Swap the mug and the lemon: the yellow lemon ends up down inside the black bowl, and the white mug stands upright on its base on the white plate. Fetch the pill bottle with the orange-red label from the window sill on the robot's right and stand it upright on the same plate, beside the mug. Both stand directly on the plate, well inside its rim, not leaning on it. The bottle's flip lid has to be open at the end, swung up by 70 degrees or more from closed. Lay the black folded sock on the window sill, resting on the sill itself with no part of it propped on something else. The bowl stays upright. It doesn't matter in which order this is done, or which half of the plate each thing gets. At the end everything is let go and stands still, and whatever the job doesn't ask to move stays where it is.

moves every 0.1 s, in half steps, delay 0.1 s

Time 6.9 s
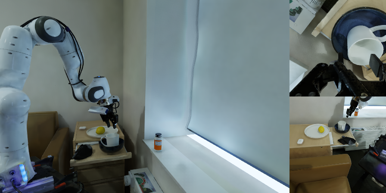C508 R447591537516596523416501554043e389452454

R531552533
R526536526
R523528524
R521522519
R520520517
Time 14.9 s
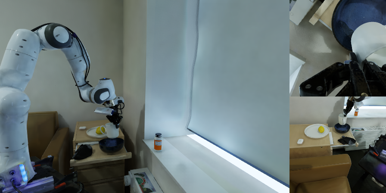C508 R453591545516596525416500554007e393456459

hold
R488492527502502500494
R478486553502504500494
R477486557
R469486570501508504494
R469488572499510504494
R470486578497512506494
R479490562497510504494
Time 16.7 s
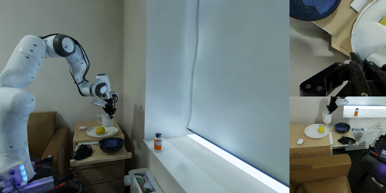C508 R436584586512595530421490560007e389465474

R482504578494512499494
R489504563494510497494
R488504569496510497494
R489506573496510497494
R486504581496510497494
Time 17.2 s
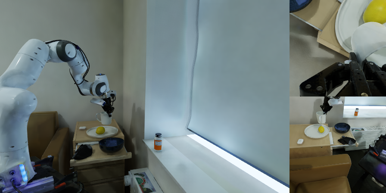C508 R430584599510595531423488563007e388471481

R492504566494510497494
R492520566494510497494
R492536568494510497494
R494542564495510495494
R498558552495508495494
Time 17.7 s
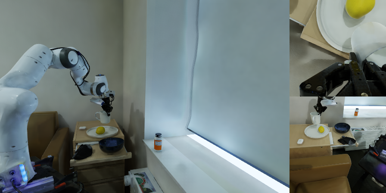C508 R426587611509595531425486565007e387479488

R505566537495508495494
R510566526495506493494
R516546517495506493494
R516536513497506493494
R514528512497506491494
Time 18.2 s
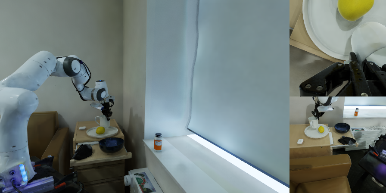C508 R424598616509595529426486566007e387489494

R513524510499506492494
R511522510499504492494
R511522508499504492494
R511516506497504491494
R511516506497504491494
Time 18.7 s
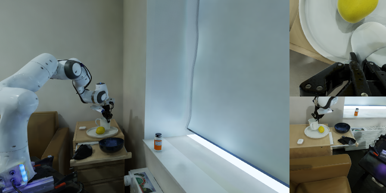C508 R424603616509595529426486566007e388492495

R512516504499504492494
R512516504499506494494
R512512504499506494494
R514508504497506493494
R512506502497504493531
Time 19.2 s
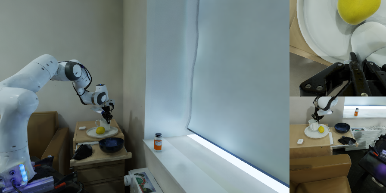C508 R424605617509595530426486566007e388494496

R512506500497504493531
R510506498497504493529
R511510494497504493520
R507512493495504493512
R505512495497502495500
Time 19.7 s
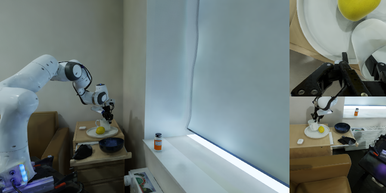C508 R426604617511595529427488567038e388494496

R500508498
hold
hold
hold
hold
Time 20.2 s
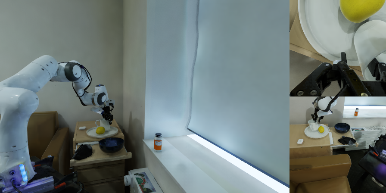C508 R426606617513595529427489567038e387495497

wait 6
R497474491
R494450485
R477430462497502504526
R459418439493502507526
R435438418490502511540
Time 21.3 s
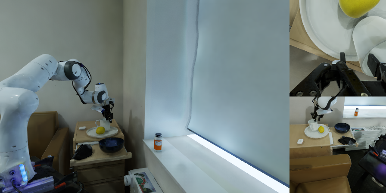C508 R425600617513595529427489568049e386491495

R419462405488502512536
R416486402488502514528
R422512412490502513520
R433524423492502513511
R445528437496502512500
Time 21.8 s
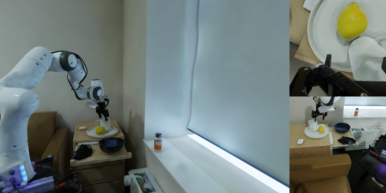C508 R415598605508597521428491569085e384481490

R453524450499502510500
R463514464501502508500
R471510477503502507500
R476508486505502505500
R479508491505502505500
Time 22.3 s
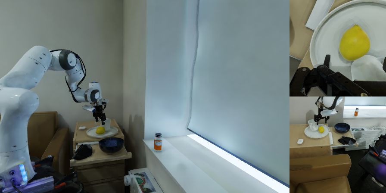C508 R411603600506598518428491569085e383480490

R481512493505502505500
R482514497505502505500
R484518500505502505500
R484518502505502505500
R484514502505502505500
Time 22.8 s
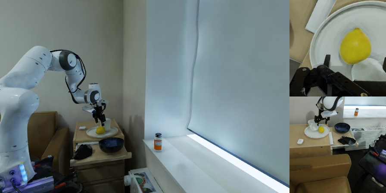C508 R410605599506598518428491569085e383480490

R485508504505502505500
R485504504505502505500
R485500504505502505500
R485500504505502505500
R485500504505502505500
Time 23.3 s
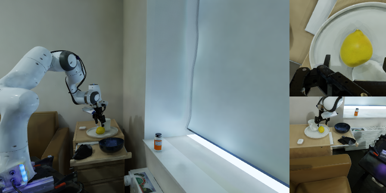C508 R410606599506598519429491569085e383481490

R488502502505502505500
R490502499
R495502495
R499500496
R501498496
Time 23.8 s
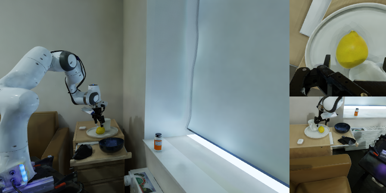C508 R408607600504598521430488570085e383481491

R502496498
R502496498
R502496498
R500496498
R500496498
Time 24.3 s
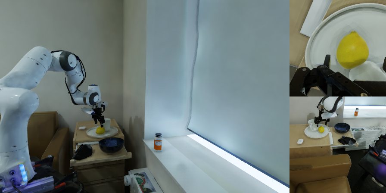C508 R409607600504598521429488570085e383481490

R500496498
R498496498
hold
hold
hold
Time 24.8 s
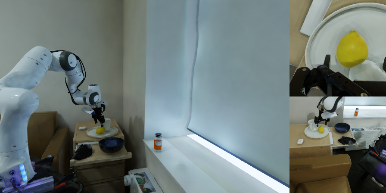C508 R409606600504598521429488570085e384481490

hold
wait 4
R505526507
R508550513
R511574520
R512592528
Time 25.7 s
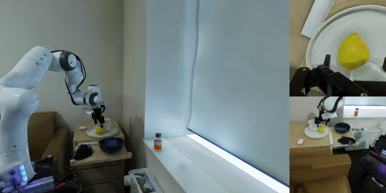C508 R408609598503598520429488570085e384482491

R511584536
R510570538
R511546536
R509526532
R510514530
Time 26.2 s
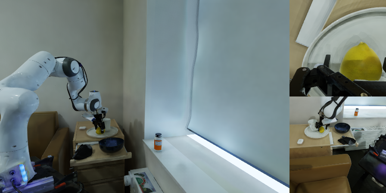C508 R409620600503598519430488570085e385489495

R508510526
R509512524
R507514521
R506514517500500498460
R504512513500500498460
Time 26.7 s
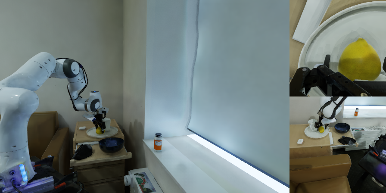C508 R410620602503598521430488570082e385490495

R503508507500500498460
R502502502498500498460
R500498500498500498460
R501502496498500498460
R501502496498500498460
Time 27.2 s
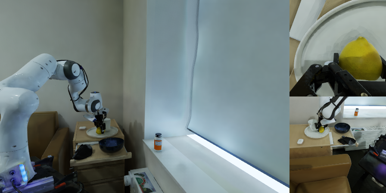C508 R410621604504598521430487570061e385492496

R501500496498500498460
R501500496
R501500496
R501500496
R501500496
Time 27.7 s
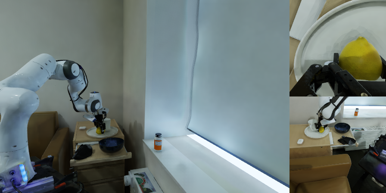C508 R410621604504598521429488569061e384492496

R499478492
R498456488
R497428481
R496402475
R495394469
R493396465
R491422464
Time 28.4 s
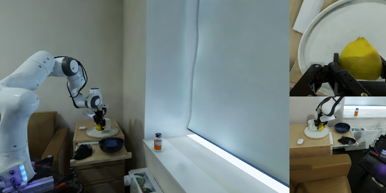C508 R410610604505598521429488569061e384487494

R493450467
R492472471
R494482475
R495484479
R496480483
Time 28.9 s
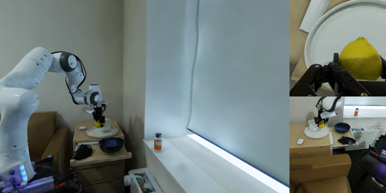C508 R410606601504598520429489570061e383481491

R496480487
R497482491
R499488496
hold
hold
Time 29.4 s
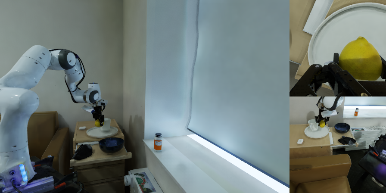C508 R409603599504598520430489570061e383479489

R501506504
R501506506
R501506506
R501504506
R501504506
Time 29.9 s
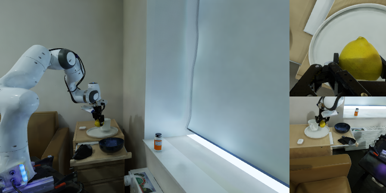C508 R409603599505598520429489570060e383478489

R501506506
R501506506
R501504506
R501504506
R501500506
R501500506
R501498506
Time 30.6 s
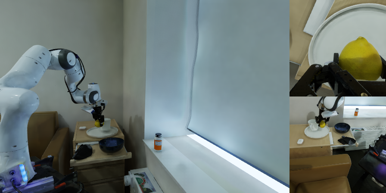C508 R409604599505598520429489570060e383479489

hold
hold
hold
hold
hold
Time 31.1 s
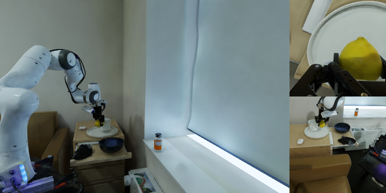C508 R409604600505598521429489570060e384479489

hold
R514500472496490501490
R532500446494482501490
R533500444492480501490
R540496425490476500490
R535490412490472499490
R535486400488466498490
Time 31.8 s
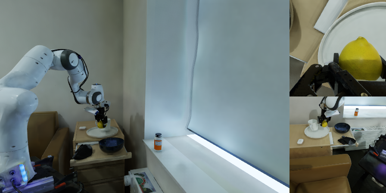C508 R417606594503598518423491564060e388478487

R521482416490474500490
R524482410490472500490
R524482407490470500490
R532484396488466500490
R521484414490472500490
